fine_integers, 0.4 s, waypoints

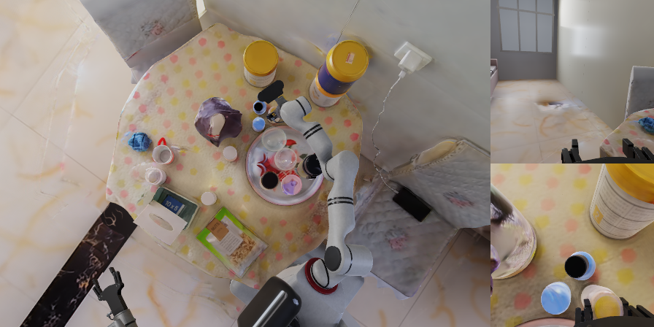R 423 -516 101, 23 -6 -97, -25 -97 0, 41. L 515 320 213, 92 -28 -28, -28 -96 5, 63. Camera 305 -203 1534, 6 -6 -100, -78 -63 -1
42316,-51619,10084,30619,-3841,3711,4119,51506,31969,21334,23432,-2861,17398,6280

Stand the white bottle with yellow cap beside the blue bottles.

42363,-51561,10070,30624,-3836,3715,5500,51506,31969,21334,23432,-2861,17398,6280
